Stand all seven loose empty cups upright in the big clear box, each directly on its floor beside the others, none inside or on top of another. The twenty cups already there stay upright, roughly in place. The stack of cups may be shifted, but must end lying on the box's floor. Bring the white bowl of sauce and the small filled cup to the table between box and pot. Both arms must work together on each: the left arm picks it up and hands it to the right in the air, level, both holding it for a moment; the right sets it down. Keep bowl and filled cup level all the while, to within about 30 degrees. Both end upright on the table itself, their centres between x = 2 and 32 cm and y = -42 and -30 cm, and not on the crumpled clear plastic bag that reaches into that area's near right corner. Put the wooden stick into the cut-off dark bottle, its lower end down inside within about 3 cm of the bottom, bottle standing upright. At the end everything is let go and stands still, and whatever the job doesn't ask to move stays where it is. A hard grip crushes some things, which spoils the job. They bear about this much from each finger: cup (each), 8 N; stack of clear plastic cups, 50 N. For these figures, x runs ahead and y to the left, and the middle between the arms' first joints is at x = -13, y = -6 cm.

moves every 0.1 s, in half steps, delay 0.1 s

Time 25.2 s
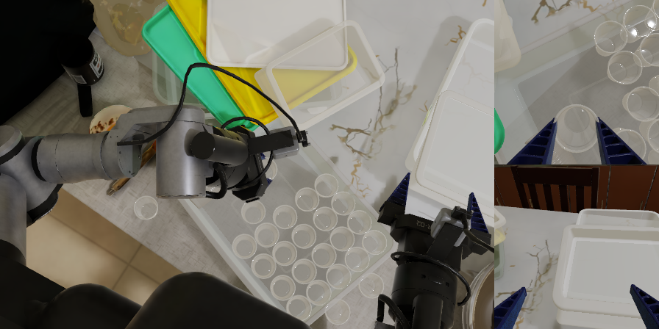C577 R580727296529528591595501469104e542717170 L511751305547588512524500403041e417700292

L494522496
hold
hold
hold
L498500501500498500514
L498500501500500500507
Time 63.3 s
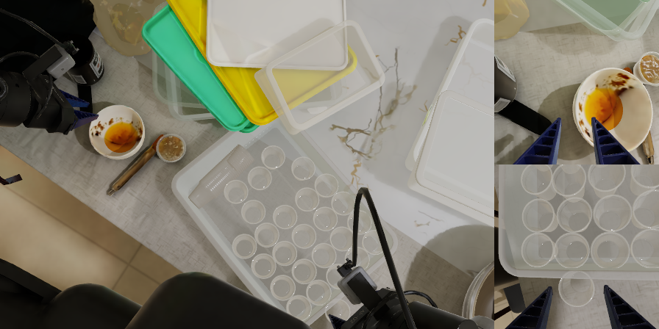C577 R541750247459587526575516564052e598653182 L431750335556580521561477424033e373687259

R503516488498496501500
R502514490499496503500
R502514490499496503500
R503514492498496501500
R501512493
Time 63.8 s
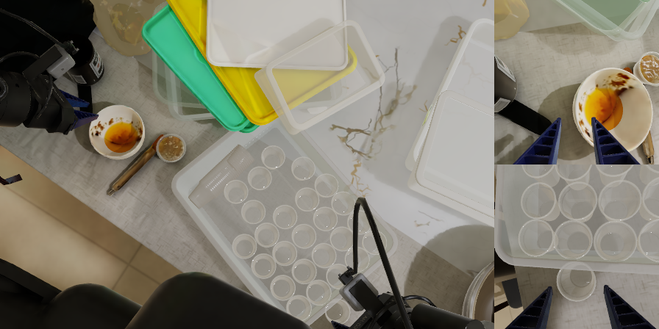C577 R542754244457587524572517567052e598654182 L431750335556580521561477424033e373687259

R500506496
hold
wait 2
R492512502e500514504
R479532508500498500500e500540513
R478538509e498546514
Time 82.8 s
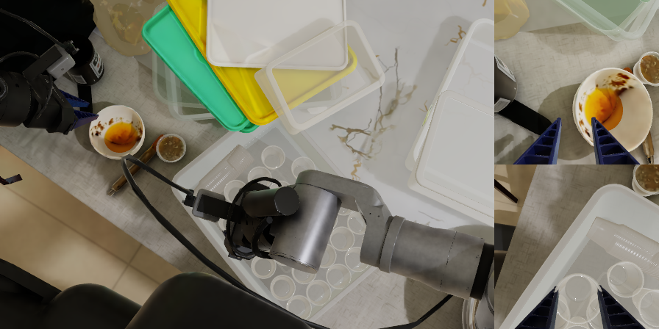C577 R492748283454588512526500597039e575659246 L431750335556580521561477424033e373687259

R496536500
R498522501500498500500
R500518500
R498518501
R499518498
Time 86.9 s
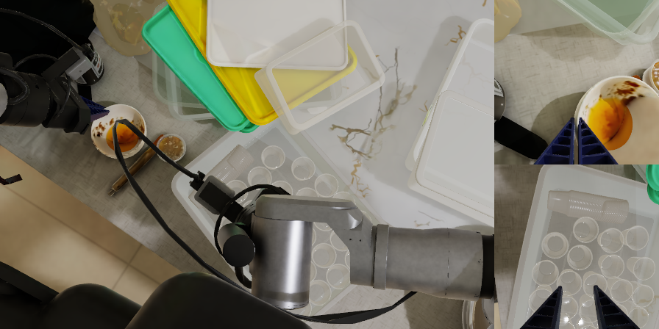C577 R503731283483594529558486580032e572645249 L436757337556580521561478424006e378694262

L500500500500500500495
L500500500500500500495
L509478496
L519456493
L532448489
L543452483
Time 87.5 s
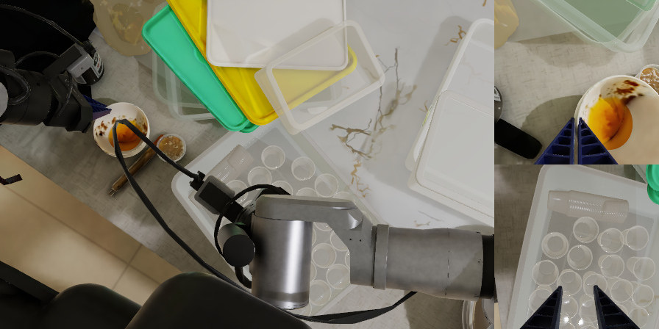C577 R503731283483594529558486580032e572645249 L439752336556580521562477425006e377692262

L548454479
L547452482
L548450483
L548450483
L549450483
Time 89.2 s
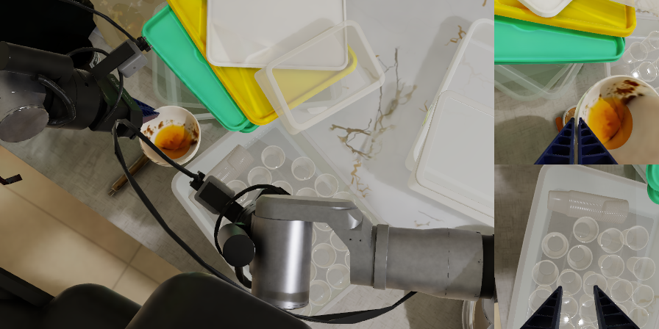C577 R503731283483594529558486580032e572645249 L466730326558579518557476421006e381690273

L616524474495538494495e579538561
L632522460496546495495e595532567
L637518448498554496495e604522567
L629514441502556499495e607508564
L615510439505552502495e601498557
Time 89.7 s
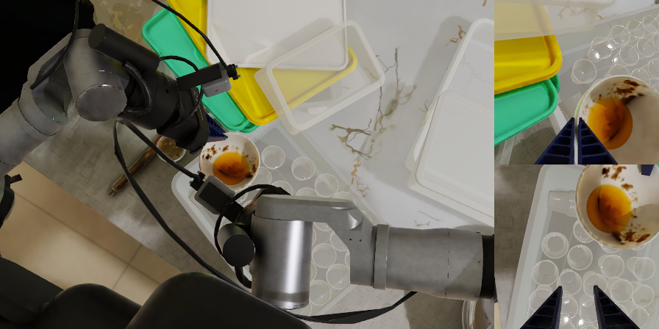C577 R503731283483594529558486580032e572645249 L496736316563577491520472406006e402697287

L593508444509546505495e591490545
L566506457507538505495e572486534
L537504475504522505495e545490520
L514500493503508501495e518494509
hold
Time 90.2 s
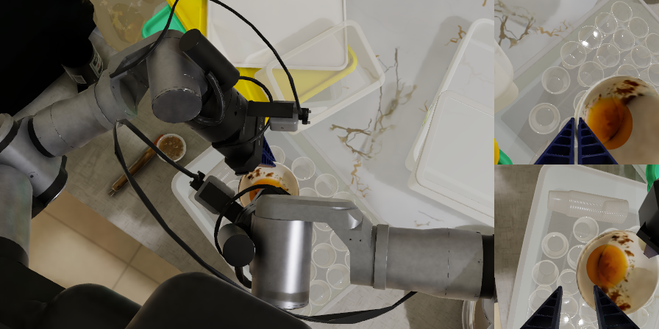C577 R503731283483594529558486580032e572645249 L514738305555580476490477403006e420696297

hold
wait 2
R497514504
R497526508
R495528507
R498518505
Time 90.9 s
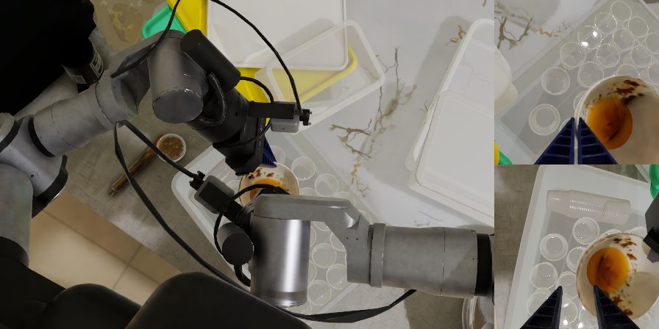C577 R503734284483594529558486580032e571647249 L514738305555580476490478403006e420696297

R497514504
R496514506
R495516504
R498516505
R497516504
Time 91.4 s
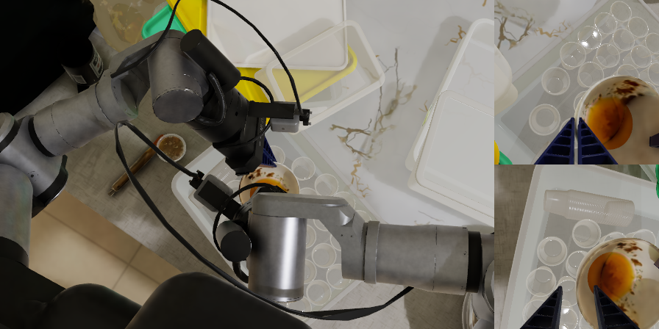C577 R503738285483594529558486580032e570649250 L514738305555580476490478403006e420696297

R495516504
R497510504499500503467
R499504503499502503467
R501500502500502500481
R497500499500500500495
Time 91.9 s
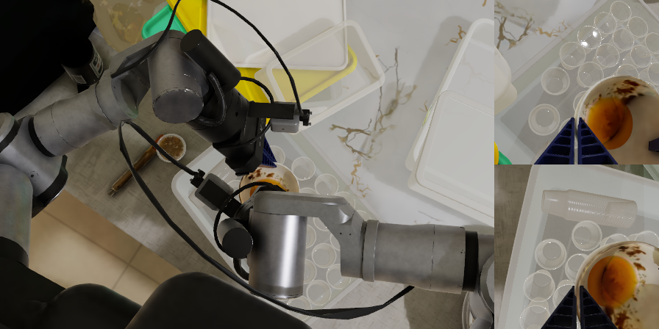C577 R502740285482594529558487580005e570651250 L514738305555580476490478403006e420696297

R497500499500500500495
R497500499500500500495
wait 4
L500500500500500500517
L500500500500500500517
L500500500500500500513
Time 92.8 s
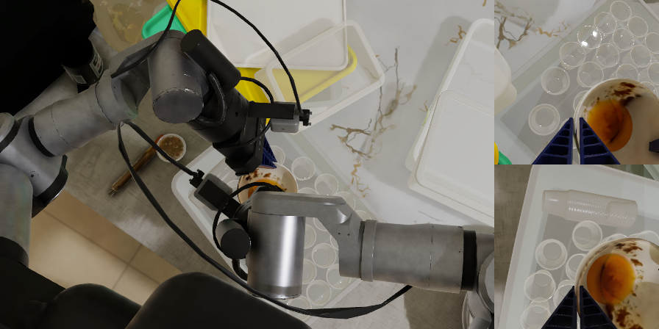C577 R502740285482594529558487580005e570651251 L514738305555580476490478403014e420696297

R504500503
hold
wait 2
L487476504
L474454511
L472442516500500500540
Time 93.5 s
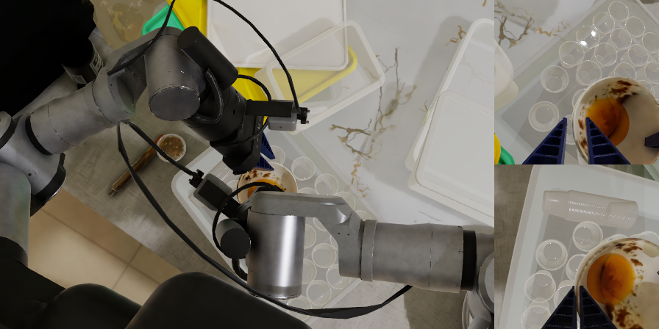C577 R502740285482594529558487580005e570651251 L512735306555580475490477403021e419694297

L473446513500500500540
L484468508500500500534
L494490501501500502516
L498500496501500502506
hold
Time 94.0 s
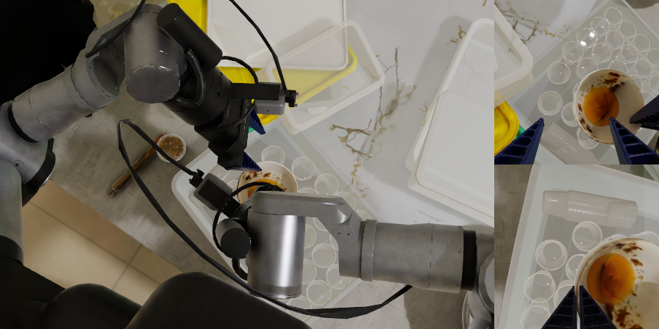C577 R502740285482594529558487580005e570651250 L508726308555580476490477403069e416690300

hold
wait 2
R522496494
R543492488500502500496
R557492481
R558490478500504500496
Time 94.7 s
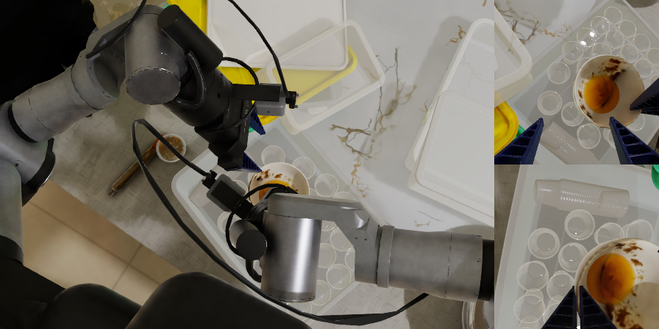C577 R508739284483594529559486579005e575650246 L508726308555580476490478403069e416690300

R559490480
R557490479500502500496
R559490480498504501496
R558490478
R560492482500504500496
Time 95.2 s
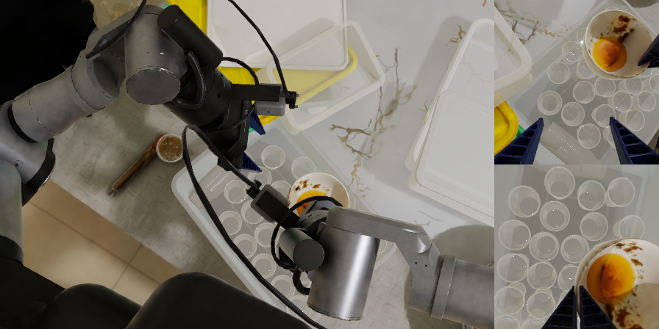C577 R524736280484594529562487577005e586646233 L508726308555580476490478403069e416690300

R559494480
R559496480500504500496
R559498480
R559504480500504500496
R559506480500506500496
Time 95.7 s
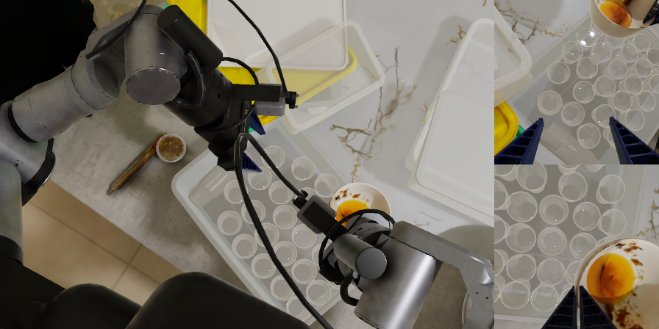C577 R541735275485594530564486575005e594642218 L508726308554580476490478403069e416690300

R559508480
R559510480500504500496
R563512483
R562514481498506501496
R563516483498506501496
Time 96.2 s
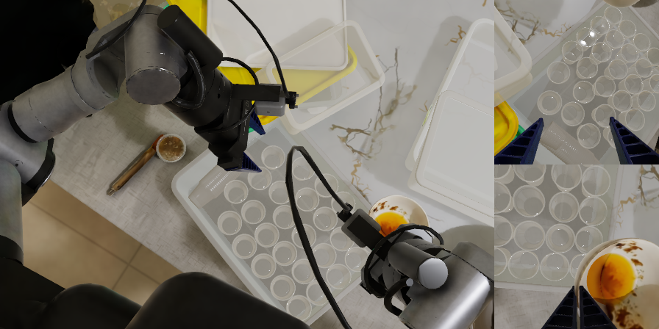C577 R556737270486594531566486573005e597641203 L508726308554580476490478403069e416690300

R561516484500506500496
R559524484500506500496
R554532483500506500496
R542546486
R527550491500504500496
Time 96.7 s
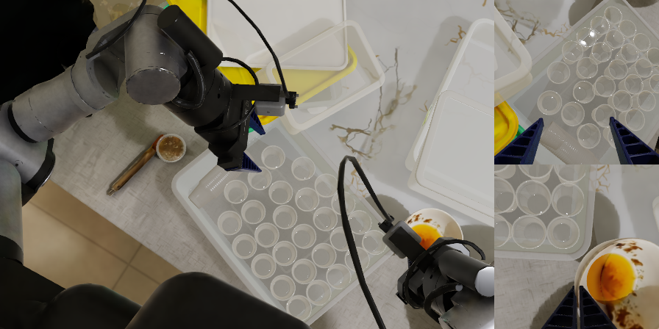C577 R571743266487594532570486570004e598641195 L508726308554580476490478403069e416690300

R513536494
R507530496
R505530502
R504530498
R504520498
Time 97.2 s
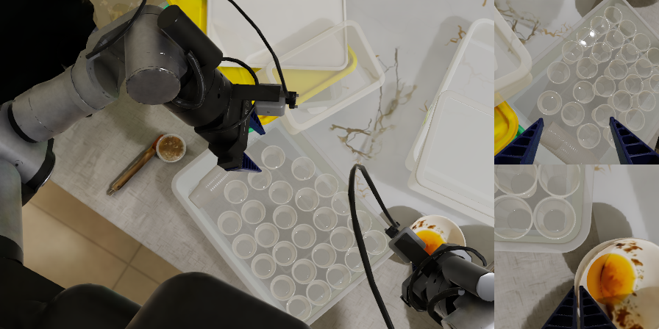C577 R574753265487594532571486569004e599645196 L508726308554580476490478403069e416690300

R502516499
R500516500
R498516501
R498516501
R498514501
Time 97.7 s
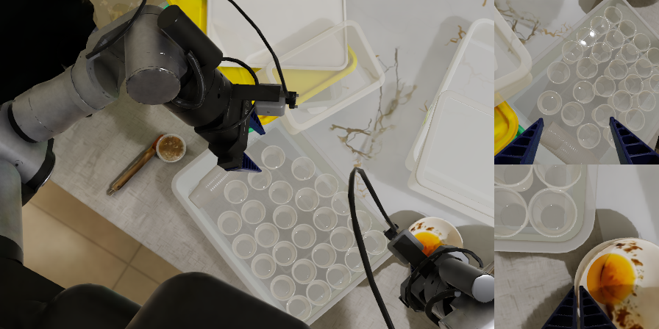C577 R575757265487594532571486569004e599647197 L508726308554580476490478403069e416690300

R500510500
R500506500500502500521
R498504501500502500521
R497502499500500500515
R498502501
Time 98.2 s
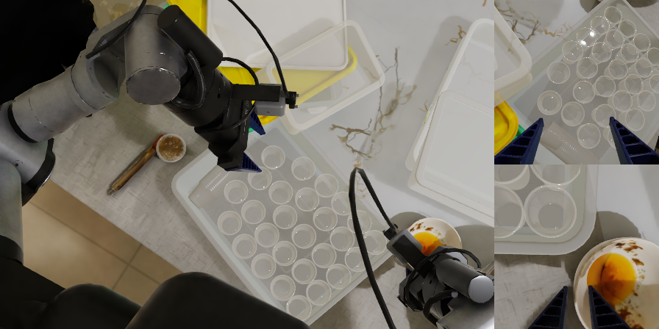C577 R575759265488594532572486568023e599648198 L508726308554580476490478403069e416690300

hold
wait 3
L489488492
L479474484
L472464478
L468462476
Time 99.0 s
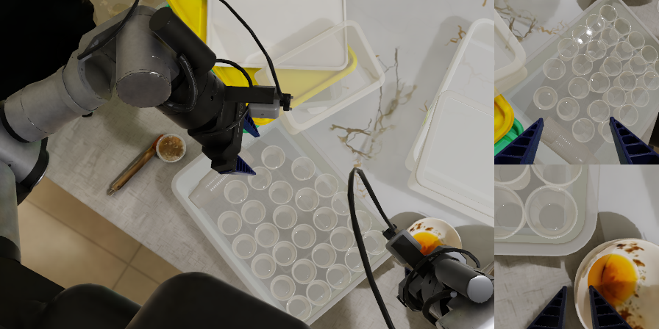C577 R575759265488594532571486569023e599648198 L505723306554581476490477403069e413689300

L472466478
L475468481e467474501
L488482488e477478502
L496494497
hold
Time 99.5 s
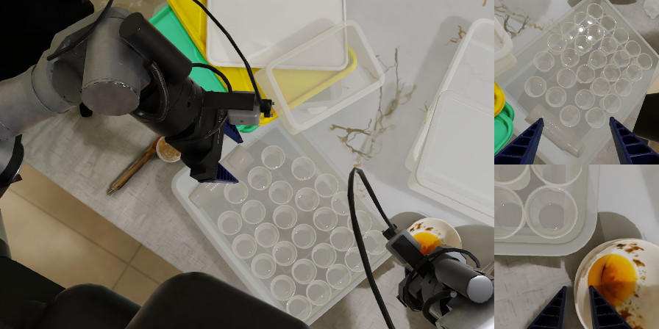C577 R575759265488594532571486569023e599648198 L499717301554581476490478403069e407685300

hold
L504498498
L504498498
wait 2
L502500504e500500500
L503502512499494498500e495500498
L507508523501488497500e489498496
L507516537503482496500e484498494
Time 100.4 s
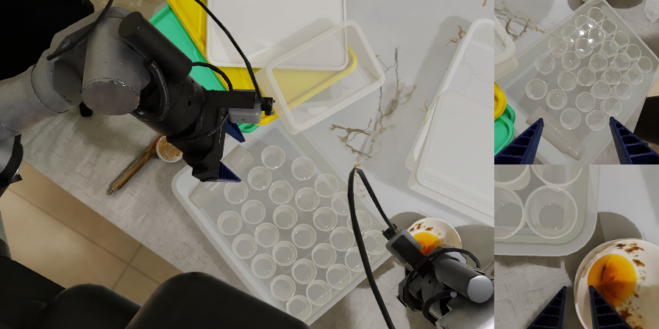C577 R575759265488594532571486569023e599648198 L500716303556580477492478403069e406685299

L505520547505478496500e481496494
L504522558506474495500e478494491
L501524566506470495500e476492492
L498526574508468494500e472490489
L491526582512468492500e470490488
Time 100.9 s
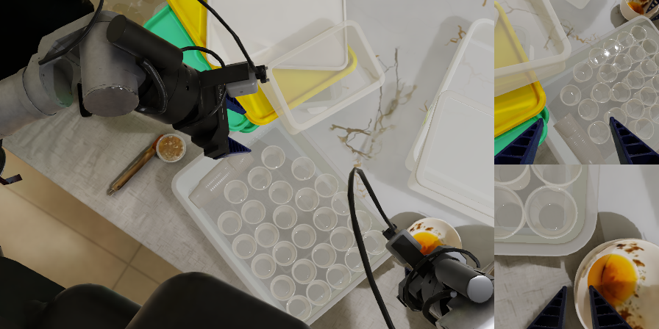C577 R575759265488594532571486569023e599648198 L502721317564577496514483402069e401683298

L485524588513468491500e467488487
L480522590515468490500e466486485
L472520589517470489500e465484484
L466516586519472489500e464482482
L461512579521476488500e464478482
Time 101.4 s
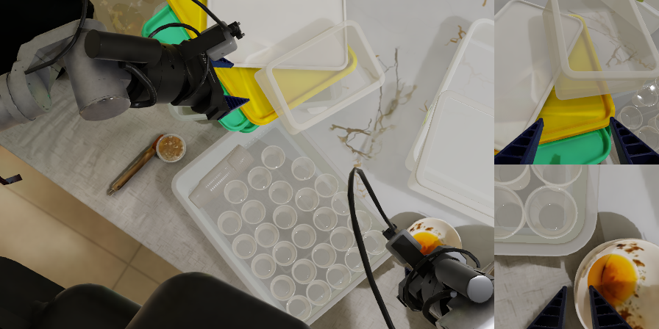C577 R575759265488594532571486569023e599648198 L499724340569568526540494408069e392679294

L458508569521482488500e464476482
L456506560521486488500e466474481
L456502546521490488500e468474480
L457500530521498488500e468472480
L461500515519504489500e471470481
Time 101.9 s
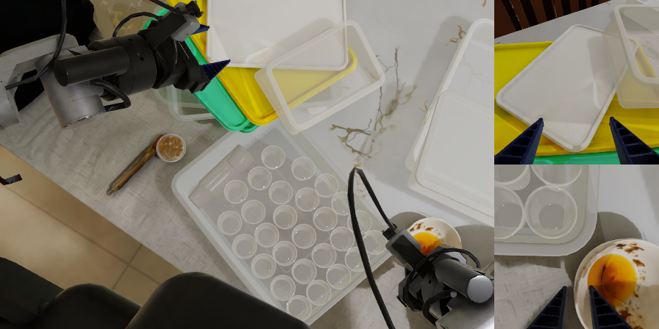C577 R575759265488594532571486569023e599648198 L489723356573550547551506414069e384673290

L461502501515506490500e474468484
L465504484512510492500e476468483
L466506468510516493500e479468484
L469508455505520493500e481468485
L469512446502522495500e485468487
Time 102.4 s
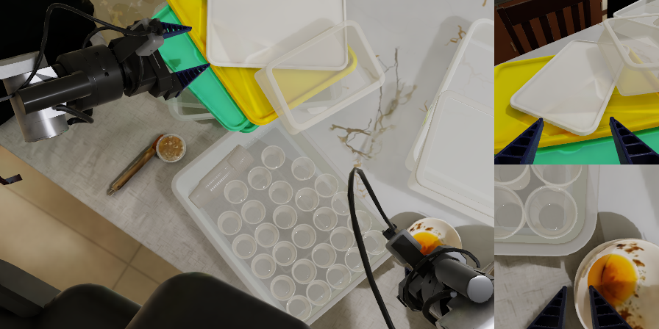C577 R575759265488594532571486569023e599648198 L482722352582536544543512410069e378665285

L470514439498522496500e488470488
L467518434496522497500e488470488
L468518429496522500500e490472489
L468518429492522502500e491474491
L471514432491522500500e494478492
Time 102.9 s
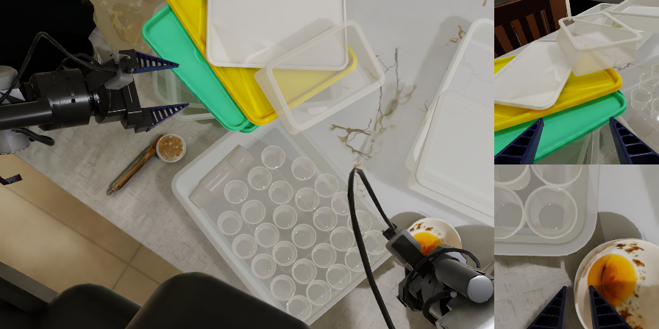C577 R575759265488594532571486569023e599648198 L475724335591533525523508403069e375657282

L470514439491518500500e495480494
L472512447492514502500e497482495
L476510456493512504500e498486496
L482508469494510501500e498490496
L489504481496506500500e499496498
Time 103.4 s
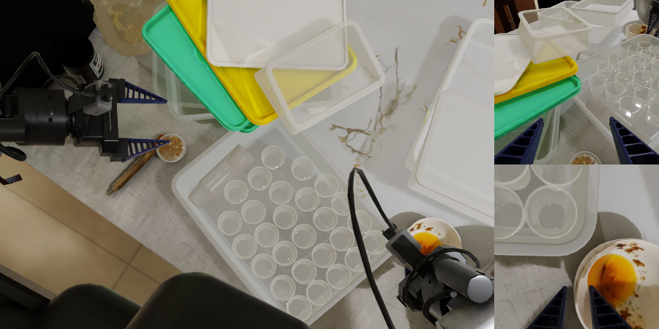C577 R575759265488594532571486569023e599648198 L469726321594534508508501400069e374653281

L494504496e500496500
hold
hold
hold
hold
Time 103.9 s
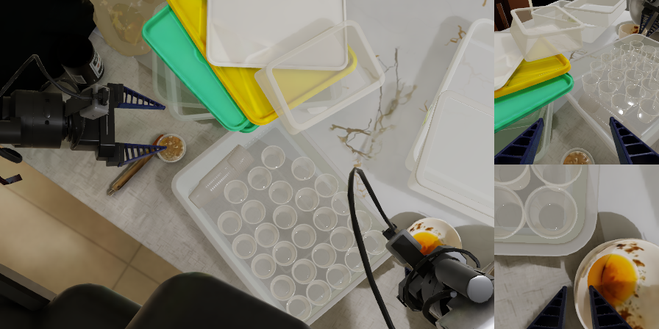C577 R575759265488594532571486569023e599648198 L468727319594534506507499400069e374654281

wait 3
L497512504e500512500
L493548512502498499500e500548500
L491592513e507588501
L496620502e518606500
L505616491e525596501
L507580488499500503500e521564501
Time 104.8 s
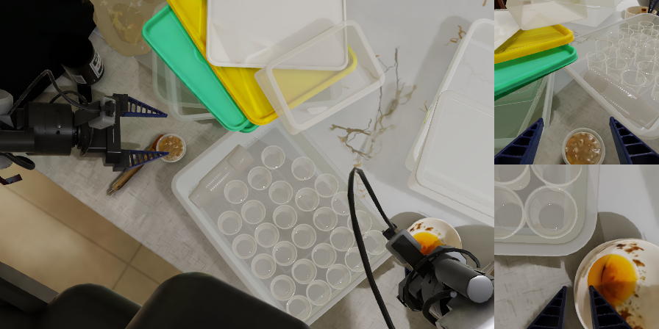C577 R575759265488594532571486569023e599648198 L467746320594534507507500400069e376668281

L504534494e509526500
L501506502
hold
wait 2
R501476493496506502500
R500452487491510504500
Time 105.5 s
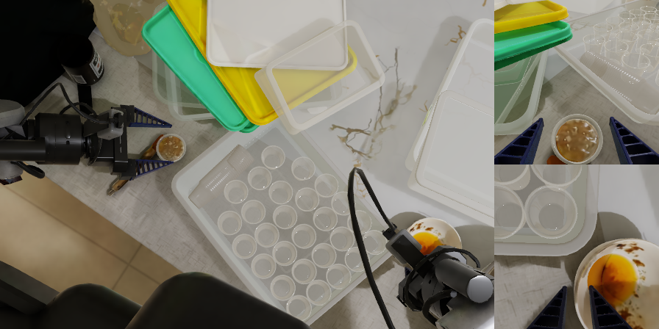C577 R575758265488594531572487568023e599648199 L467753319593535507507500400069e378675281

R480448505491512504500
R460460522491514504500
R445466529492512506500
R447466528492510506500
R449466527491510504500
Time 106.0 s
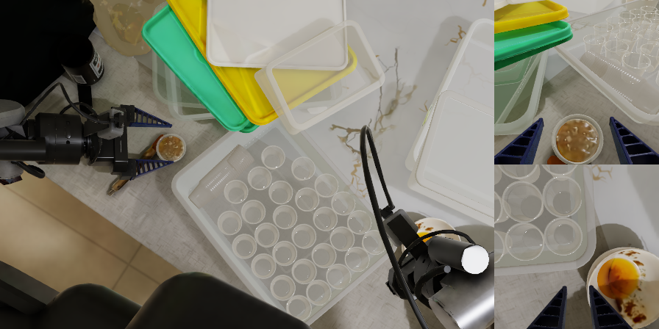C577 R567748267487596524581496559023e598644203 L467753319593535507507500400069e378675281

R450466529491512504500
R451466531491514504500
R452466530491514504500
R451466528491512504540
R453466527491512504540
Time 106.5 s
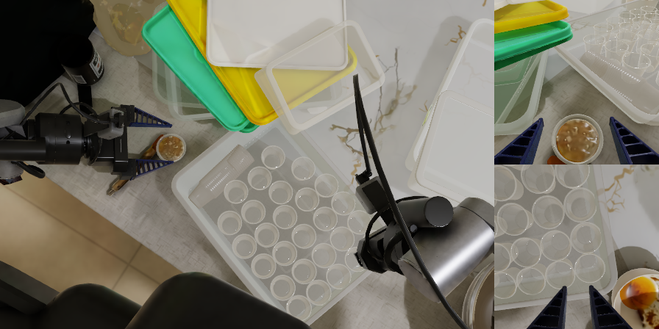C577 R554740274485597517587505548030e595644216 L467753319593535507507500400069e378675281

R453464527492512506528
R454464529492512506510
R452468530489514505500
R452472530489514505500
R471484519495508503500
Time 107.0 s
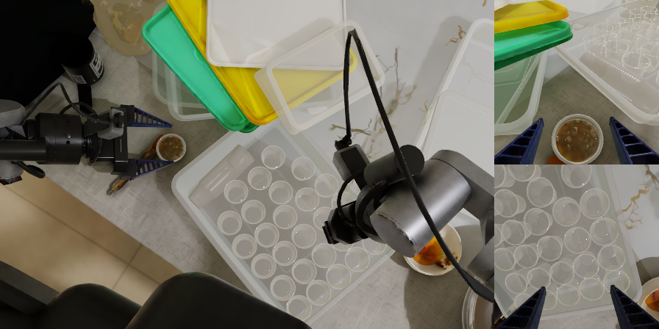C577 R541732281481598510592514536065e590643228 L467753319593535507507500400069e378675281

R475492517496506502500
R469498515495508503500
R469496518495508503500
R481498511495506503500
R483500511496504502500
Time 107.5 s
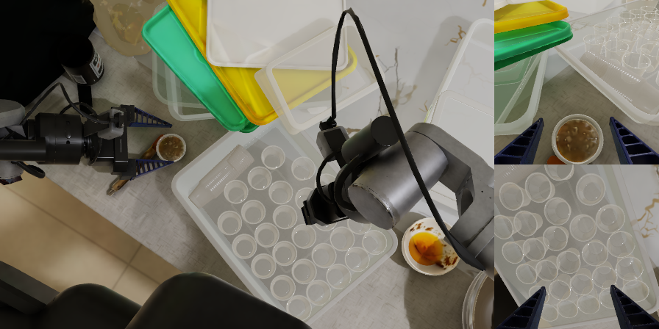C577 R533730285479598506594518529065e585644235 L467753319593535507507500400069e378675281

R484502508496504502500
R485502505496504502500
R489502505
R487504506498504501500
R487504506
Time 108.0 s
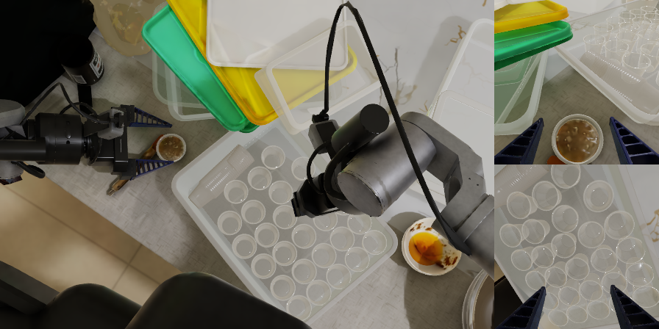C577 R530731287478597505595520526065e582645239 L467753319593535507507500400069e378675281

R489502505498502501500
R495500503
hold
hold
hold
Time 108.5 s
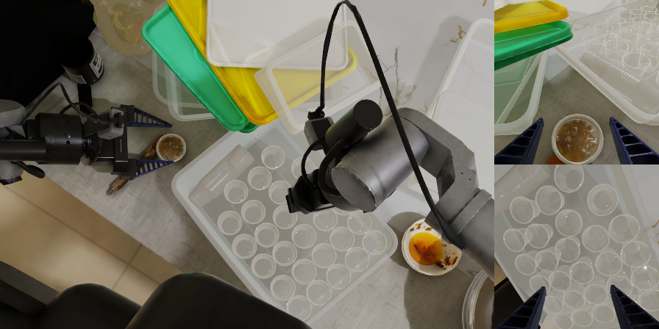C577 R528731288478597504595521524065e581646240 L467753319593535507507500400069e378676281

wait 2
L500514500e507514501
L500540500e516536501
L501548497e520542499
L499528498e511522499
L499506498
hold
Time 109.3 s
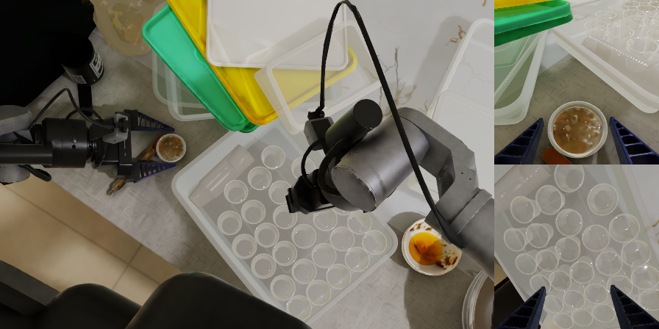C577 R528731288478597504595521524065e581646240 L468760319593535507508500400069e380681281

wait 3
L499500498499502498494
L499500498499502498494
L501500502500500500488
L500500500500500500488
L500500500500500500489
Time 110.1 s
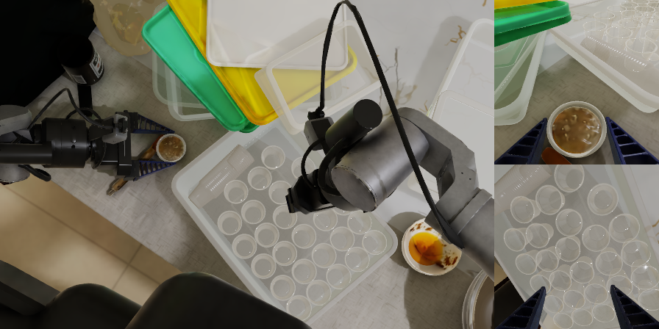C577 R528731288478597504595521524065e581646240 L468760319594535506507500400058e381681281

L498500501500500500495
hold
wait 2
L500472500500500500506
L500444500
L503416501
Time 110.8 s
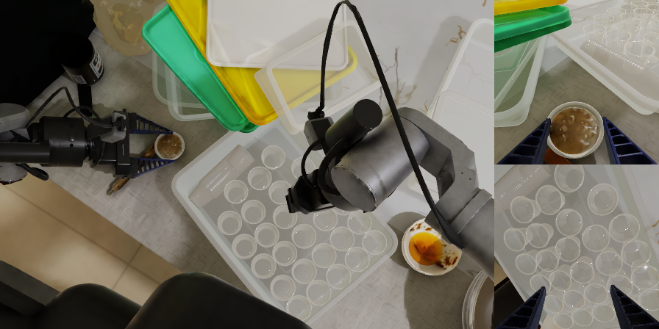C577 R528731288478597504595521524065e581646240 L467756319593535507507500400054e379678281

L505404496
L505398496
L504400494
L503416496
L505432496
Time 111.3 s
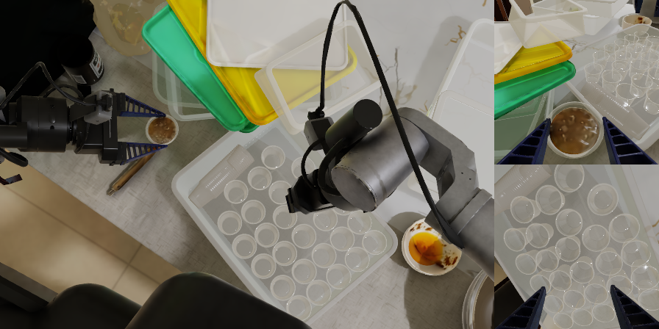C577 R528731288478597504595521524065e581646240 L467732320594535507507500400054e374658281

L502464495
L503490496
hold
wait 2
L505504496e500504500
L514514493e500518500
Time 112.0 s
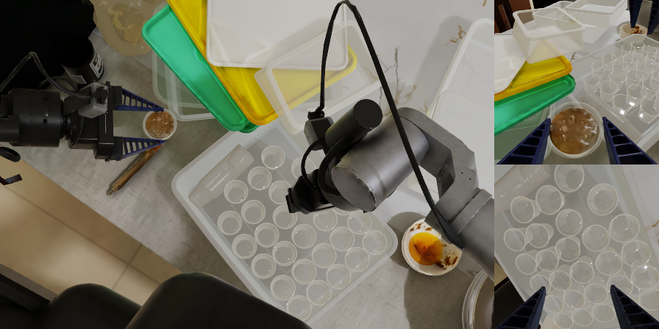C577 R528731288478597504595521524065e581646240 L468726319594535507507500400054e374652281

L530528488500496500500e499536498
L547538482501494497500e499554498
L560544473501494497500e502570495
L573548467499494498500e507582492
L584544459499494498500e513590489
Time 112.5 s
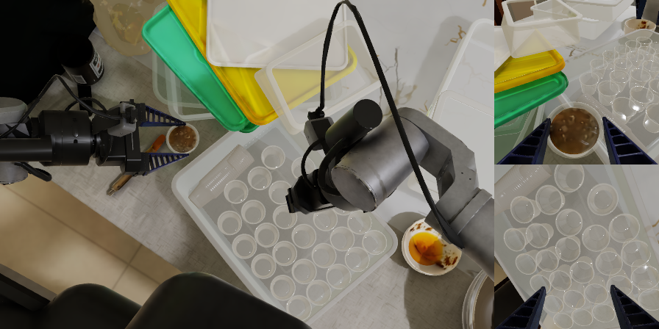C577 R528731288478597504595521524065e581646240 L478736315593535511511501401054e374664280

L591538453501494497500e519596484
L598528450501494497500e527598478
L602518448499492498500e534598474
L599504447499492498500e541594471
L593494450499494498500e547586468
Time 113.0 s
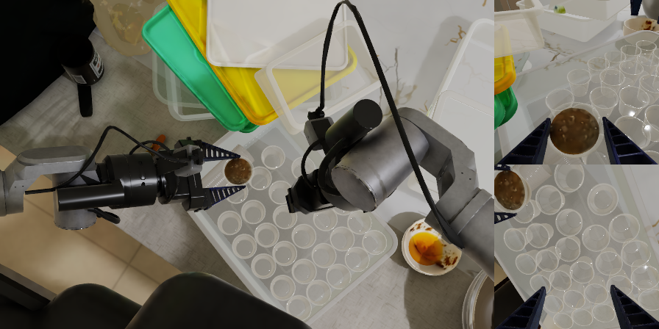C577 R528731288478597504595521524065e581646240 L502745303592534517518501402054e381689275

L589486450497496499500e552582466
L581476456499496498500e554572465
L567472460499494498500e550560466
L555474466e547548468
L543476470497498499500e540538474
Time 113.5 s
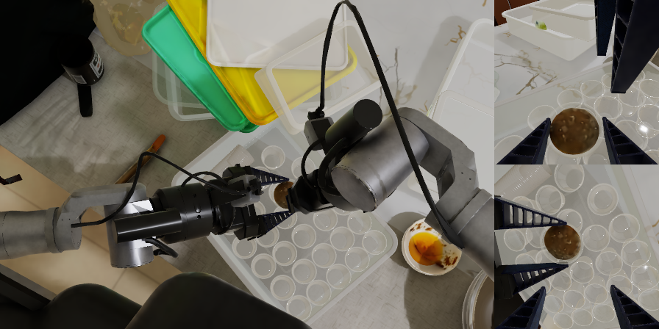C577 R528731288478597504595521524065e581646240 L523741292591534522523501403054e394707267

L529480481e531526481
L518486491498498501500e519514489
L507496496e509506496
hold
hold
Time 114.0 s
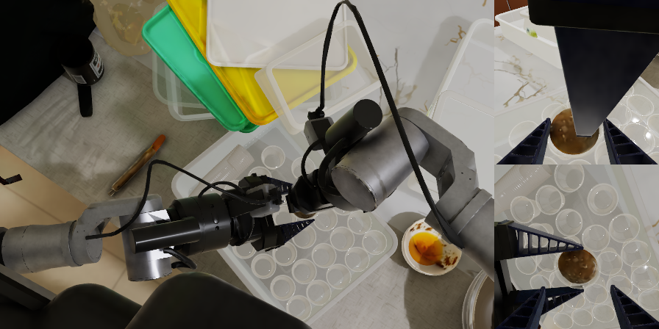C577 R528731288478597504595521524065e581646240 L528738288591535522524500403054e400713263

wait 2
R495518504
R492532506498502501500
R490534503
R495522503
R496518502
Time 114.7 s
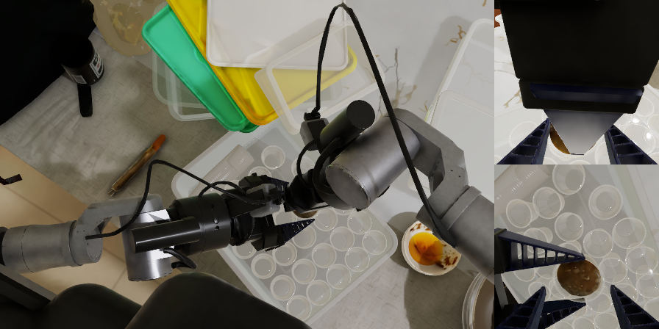C577 R526736288477597503595521523065e580649242 L528737288591535522524500403054e400712263

R496518502
R496518500
R496518502
R496518502
R496516502
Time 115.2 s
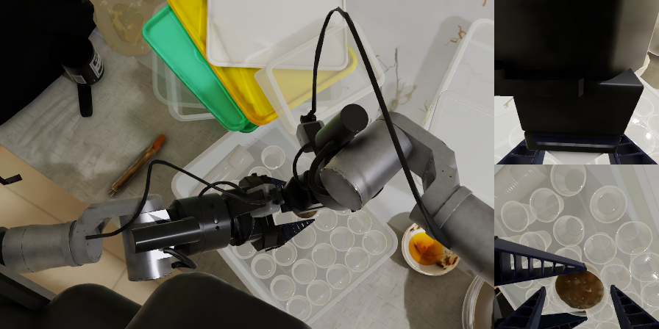C577 R525740289477597503595521523065e579651243 L528737288591535522524500403054e400713263

R498512501
R500506500500500500494
R500504500500500500494
R500502500500500500488
R500502500500500500489
